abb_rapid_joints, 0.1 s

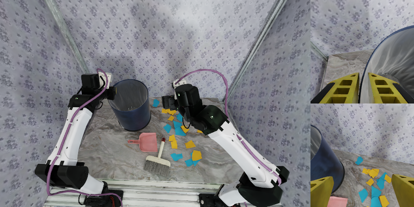R joints 44 91 111 -46 27 10, 365 -58 418, 89 22 -39, 25 -97 3, 79. L joints -3 91 105 -44 4 6, 454 283 380, 87 -8 -49, -13 -99 -6, 9. Camera -65 9 831, 68 4 -73, 4 -100 -2
T_ROB_R: MoveAbsJ [44.3,90.8,110.7,-45.6,27.5,10.3], vmax, fine, tool0;
T_ROB_R: g_MoveTo 78.7;
T_ROB_L: MoveAbsJ [-2.7,90.5,105.3,-43.9,3.9,5.9], vmax, fine, tool0;
T_ROB_L: g_MoveTo 9.1;

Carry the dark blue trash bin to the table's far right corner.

T_ROB_R: MoveAbsJ [48.3,99.1,122.0,-51.2,30.1,12.4], vmax, fine, tool0;
T_ROB_R: g_MoveTo 78.9;
T_ROB_L: MoveAbsJ [-6.4,84.9,100.5,-43.1,4.8,8.2], vmax, fine, tool0;
T_ROB_L: g_MoveTo 0.0;
